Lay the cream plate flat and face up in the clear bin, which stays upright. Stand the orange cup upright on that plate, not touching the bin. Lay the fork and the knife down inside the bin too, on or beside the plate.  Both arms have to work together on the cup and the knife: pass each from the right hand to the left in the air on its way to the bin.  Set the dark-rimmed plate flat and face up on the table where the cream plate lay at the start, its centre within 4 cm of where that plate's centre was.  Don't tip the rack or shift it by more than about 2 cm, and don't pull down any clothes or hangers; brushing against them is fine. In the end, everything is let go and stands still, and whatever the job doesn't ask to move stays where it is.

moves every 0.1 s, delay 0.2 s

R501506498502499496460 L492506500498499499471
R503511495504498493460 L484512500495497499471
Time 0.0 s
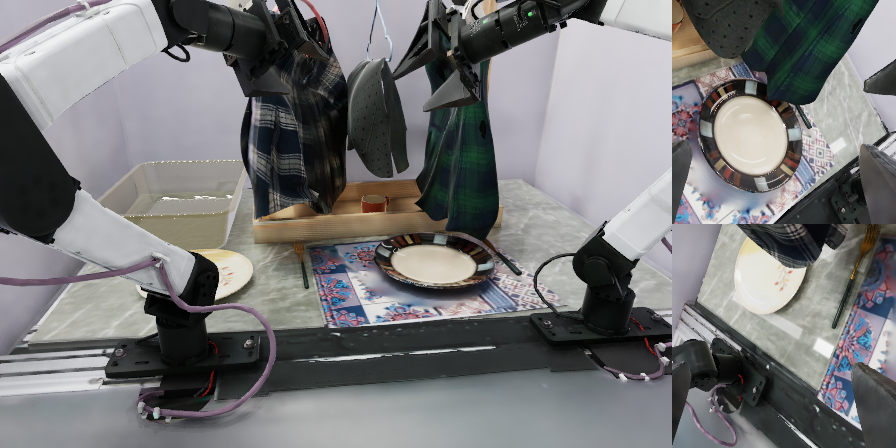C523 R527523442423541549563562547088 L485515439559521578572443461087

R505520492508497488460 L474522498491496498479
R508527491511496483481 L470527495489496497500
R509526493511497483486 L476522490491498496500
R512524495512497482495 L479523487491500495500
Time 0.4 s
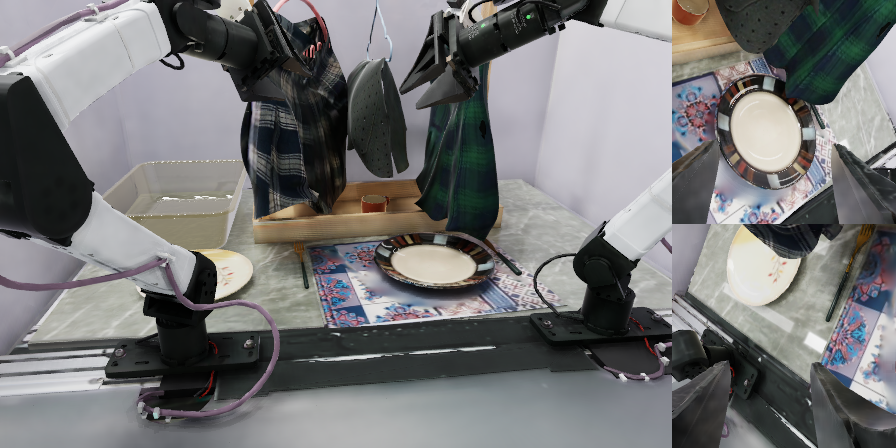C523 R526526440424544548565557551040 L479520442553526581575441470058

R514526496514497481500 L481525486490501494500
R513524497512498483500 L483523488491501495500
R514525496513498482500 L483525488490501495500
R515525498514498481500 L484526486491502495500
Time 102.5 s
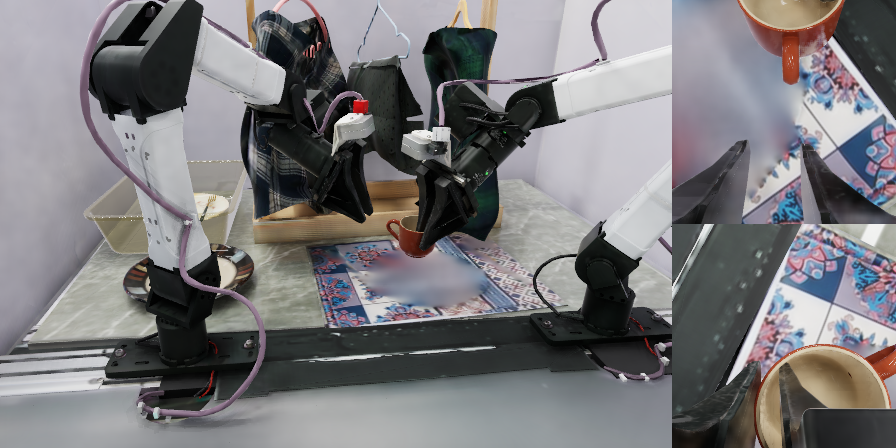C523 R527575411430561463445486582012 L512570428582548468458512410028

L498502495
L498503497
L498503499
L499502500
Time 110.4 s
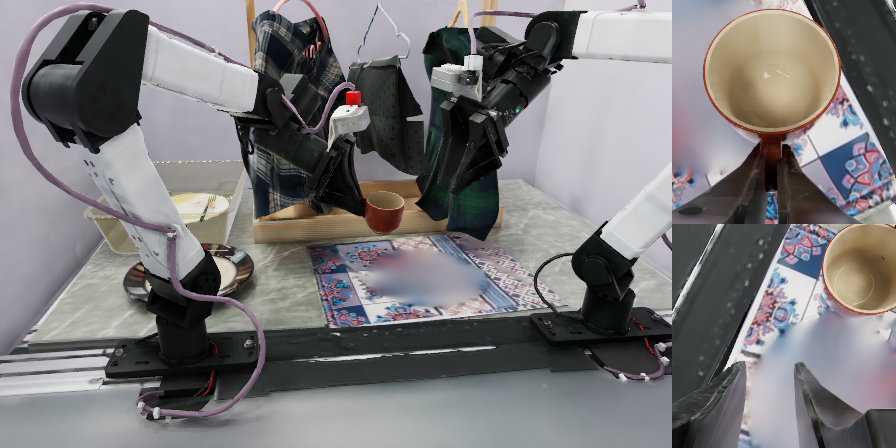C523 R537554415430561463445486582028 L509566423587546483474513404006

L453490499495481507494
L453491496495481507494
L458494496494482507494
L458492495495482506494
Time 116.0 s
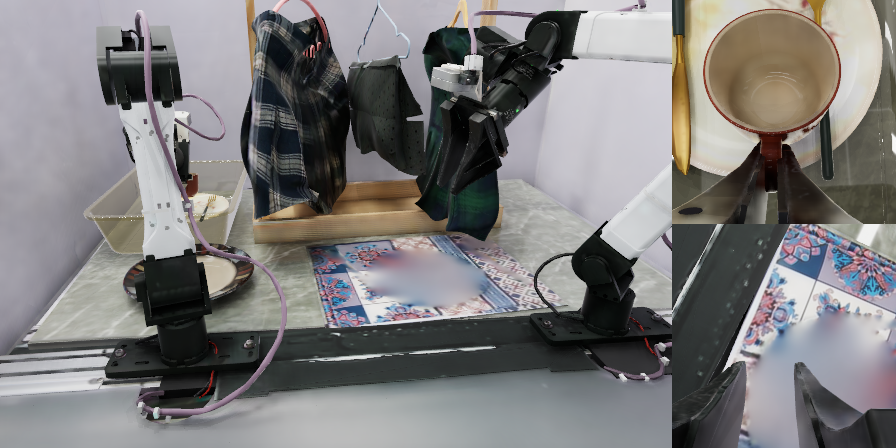C523 R537554415430561463445486582028 L410584506494552585600500507007

L486499535512488504494
L487497529511490504494
L487492526511492504494
L487490525512494504494
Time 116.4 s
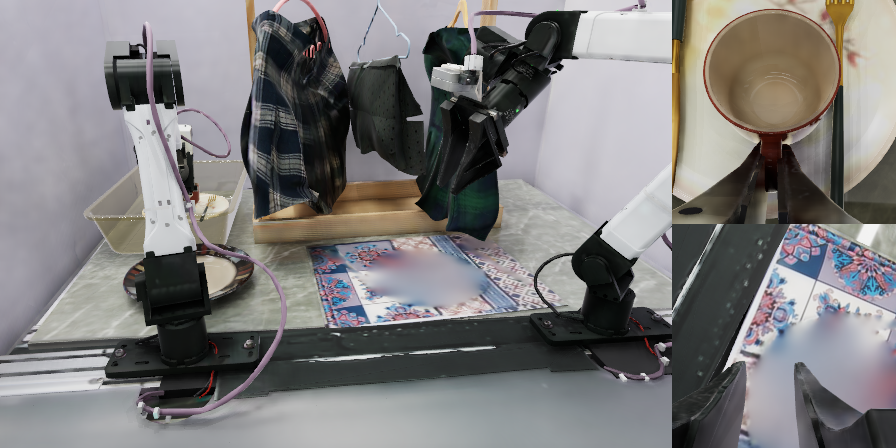C523 R537554415430561463445486582028 L408592511487550585599499516007

L489492523510495504494
L491494521509496504494
L491493520509496504494
L492494519508496504494
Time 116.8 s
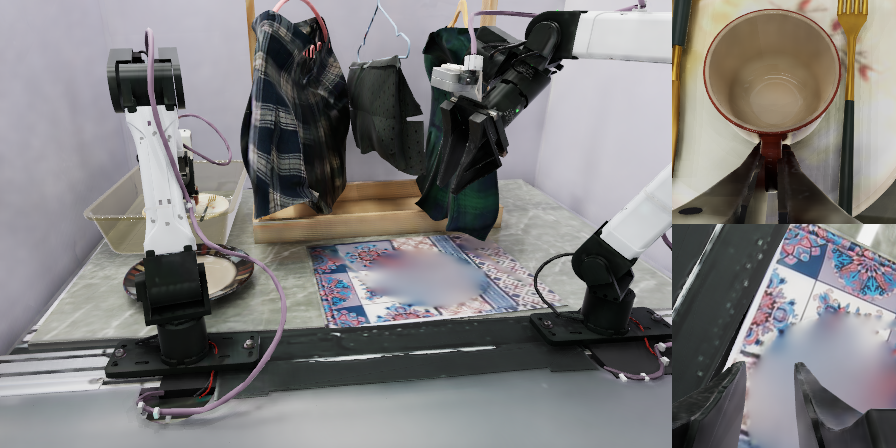C523 R537554415430561463445486582028 L407595513484548586598499519007

L492495518508496504494
L492495517507496504494
L493492517507497504494
L493490516507497504494
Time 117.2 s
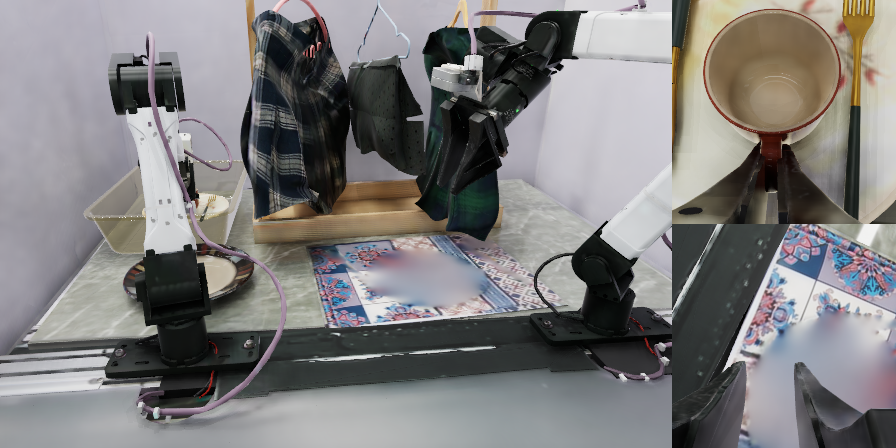C523 R537554415430561463445486582028 L407597514484547587598499519007

L493489515507497504494
L493489515507497504494
L494489515506497504494
L494490514506497504494
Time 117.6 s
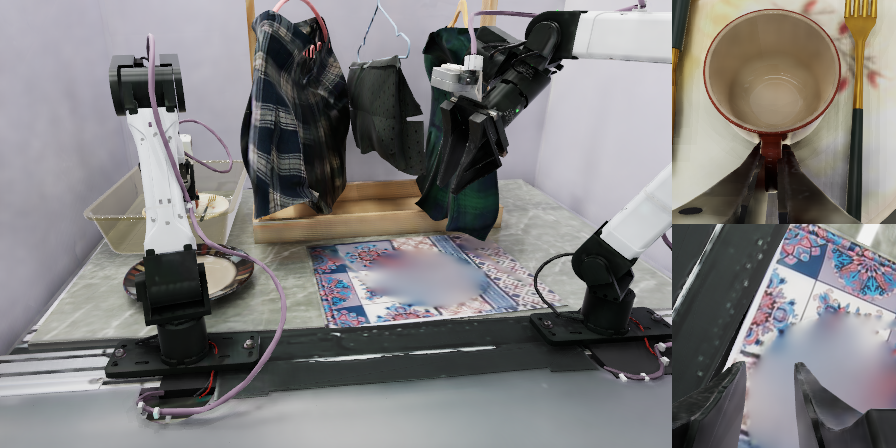C523 R537554415430561463445486582028 L407597515483546587598499520007

L494491513505497503494
L495490510505498503494
L496491506504499502494
L498495503
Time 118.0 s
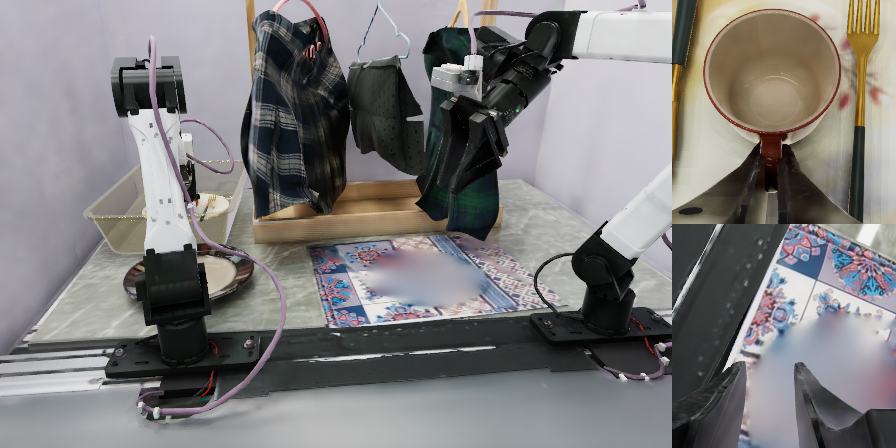C523 R537554415430561463445486582028 L406597517481543588598500521007

hold
hold
hold
L500502499
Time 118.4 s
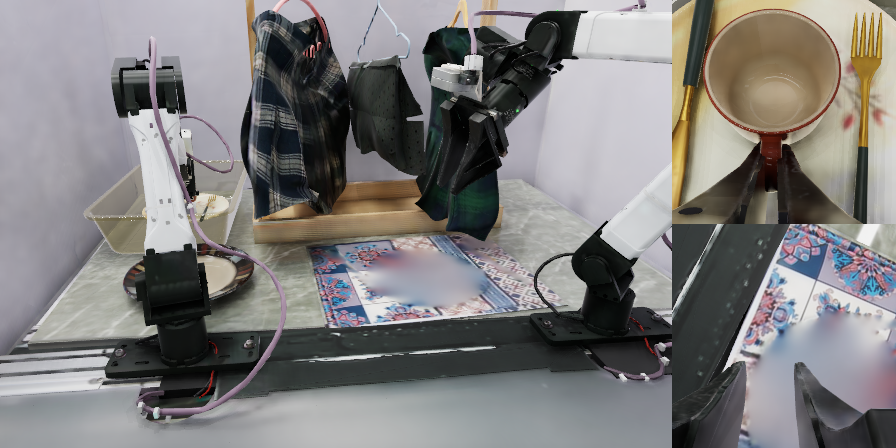C523 R537554415430561463445486582028 L405595518479540589598501522007

L500502499
L500502499
hold
L500502499
L500502499
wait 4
L500503499
L500506499
L501510499498500499494
L501513499
L501511499
L501508500
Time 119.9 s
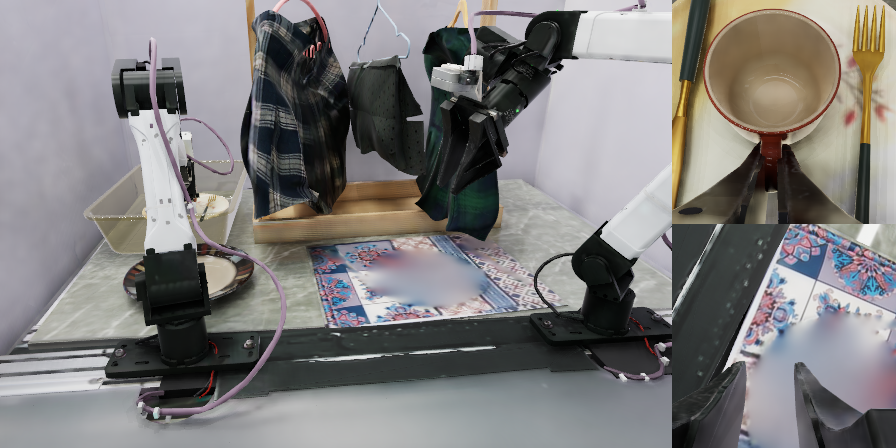C523 R537554415430561463445486582028 L405597518479541589598501522007

L501504500
L501504500
L501503499500500500522
L501503499499500500522
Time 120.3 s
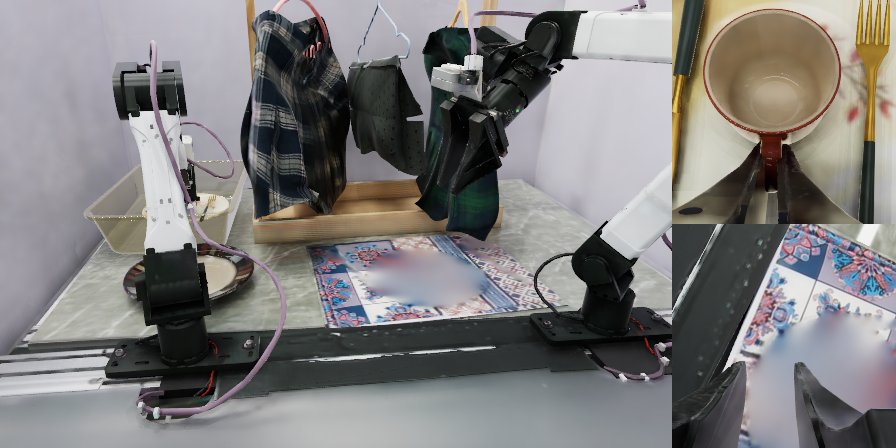C523 R537554415430561463445486582028 L405598518479541589598501522007

L501503498499500500520
L501503497
L502497491
L503492484
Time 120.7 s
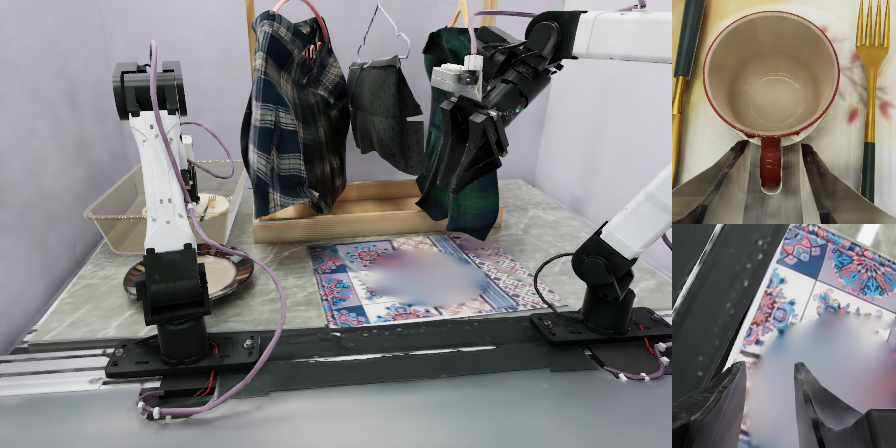C523 R537554415430561463445486582028 L405598519479541589598501522027

L505477478
L506462472
L505440474
L504429475
L504443475
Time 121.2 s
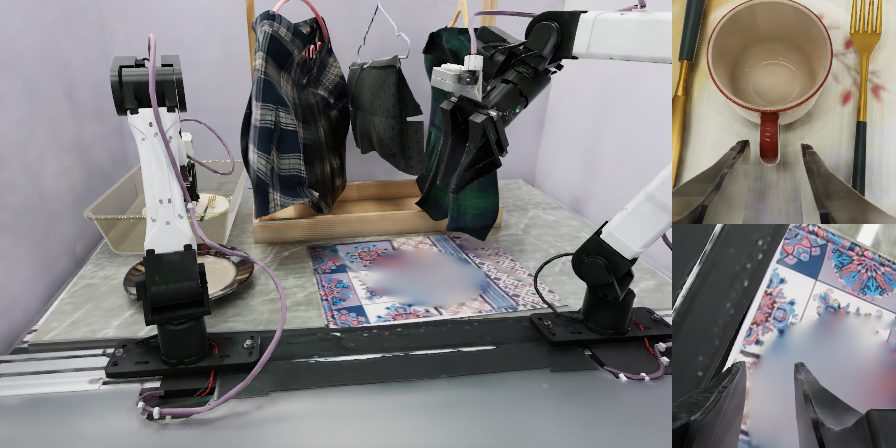C523 R537554415430561463445486582028 L406593515480541589598501522027

L504460476495500499500
L503482483494500498500
L502495487494500498500
L502500489495500499500
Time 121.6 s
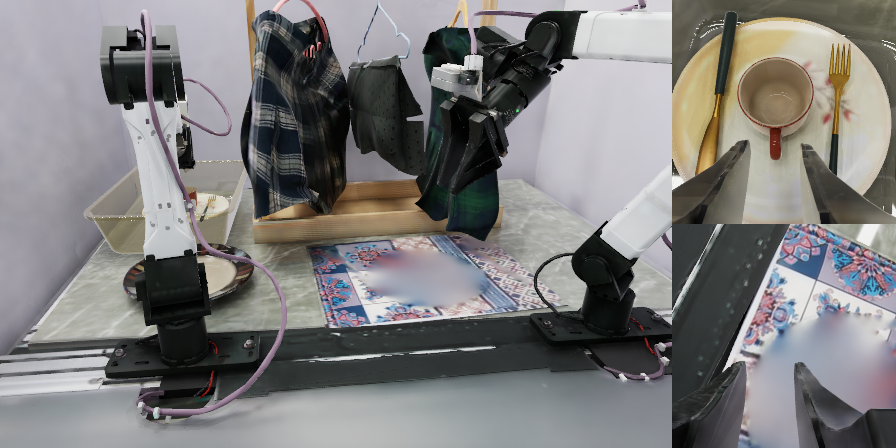C523 R537554415430561463445486582028 L407573511479537590598501522027

L501498491497500499500
L501495493
L500493494
L500492496
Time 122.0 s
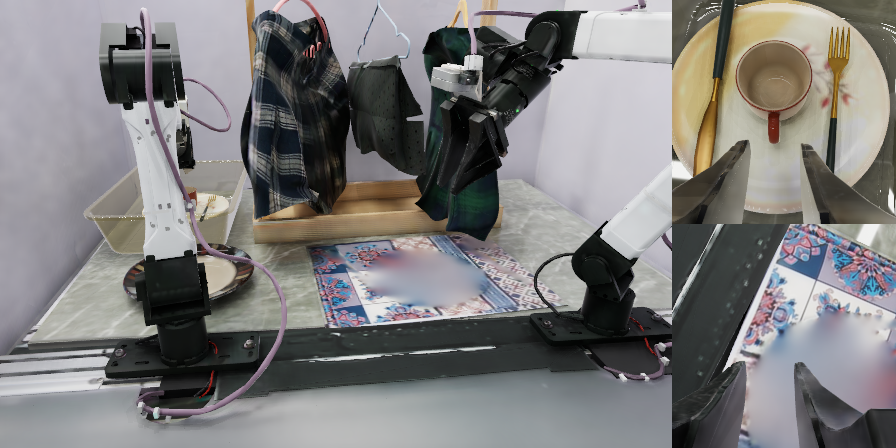C523 R537554415430561463445486582028 L408575509480542589598501522027

L499494498
hold
L499503499
L498503499
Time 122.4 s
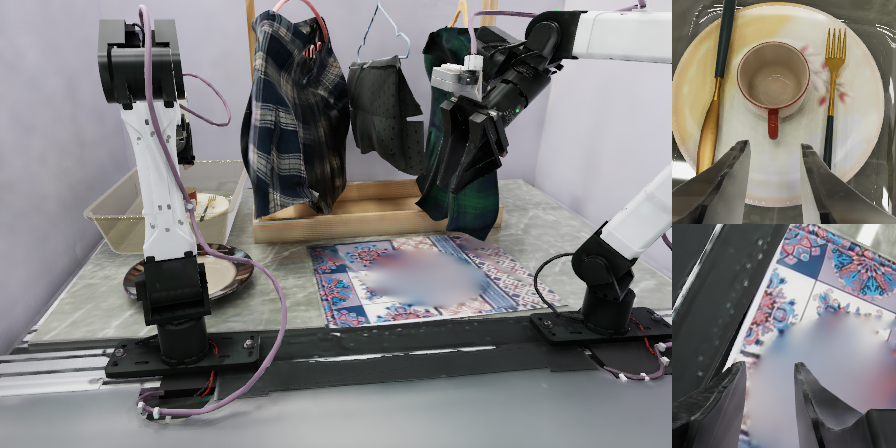C523 R537554415430561463445486582028 L408572508480541589598501522027

L498503500
L499503500
L500503500
L500503500
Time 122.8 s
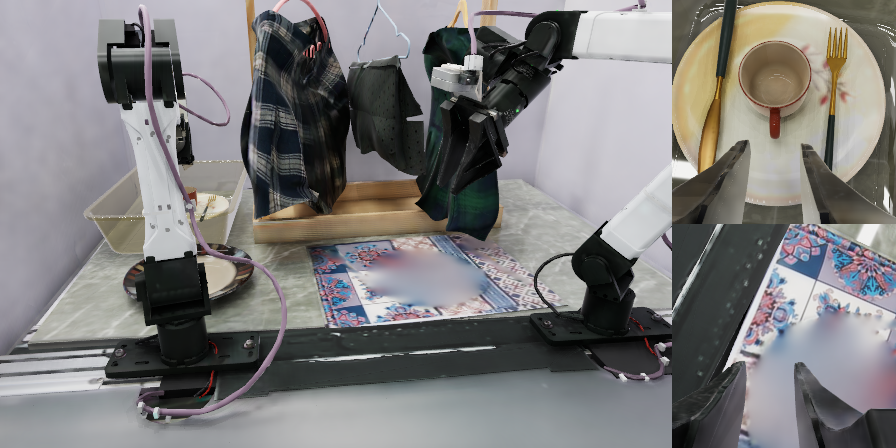C523 R537554415430561463445486582028 L408572508480541589598501522027

L500503500
L501503500
L501503500
L500503500
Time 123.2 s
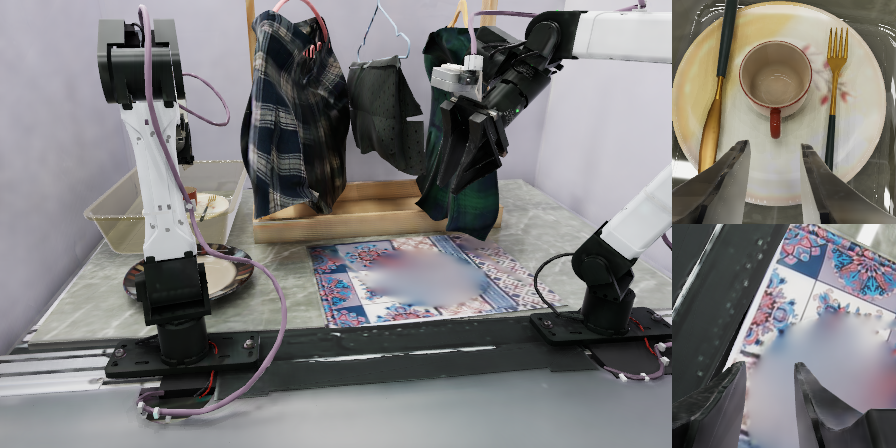C523 R537554415430561463445486582028 L408572508480541589598501522027

L500503500
L500502500
L500503500
L500502500
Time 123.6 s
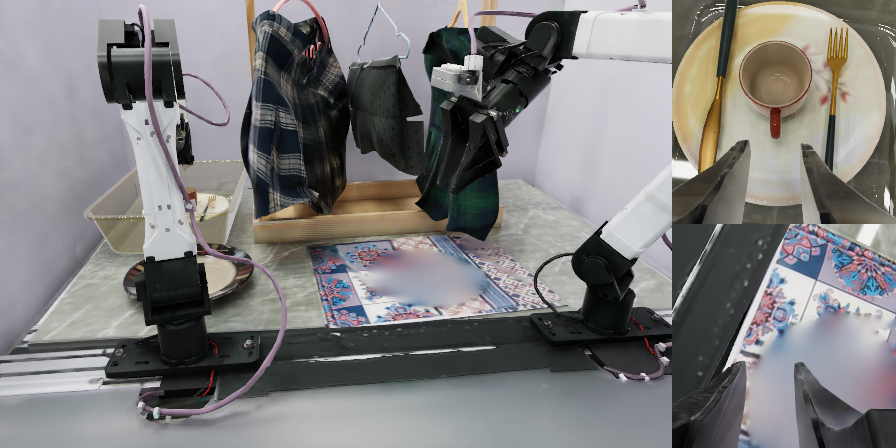C523 R537554415430561463445486582028 L408572508480541589598501522027

L500502500
L500502500
L500502500
L500502500
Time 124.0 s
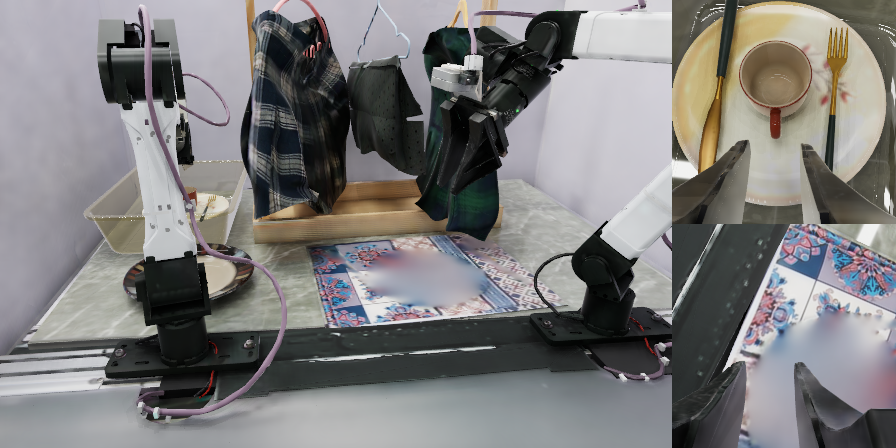C523 R537554415430561463445486582028 L408572508480541589598501522027

L500502500
L500502500
L500502500
L500502500
L500502500
L500502500
L501502500
L500503500
done
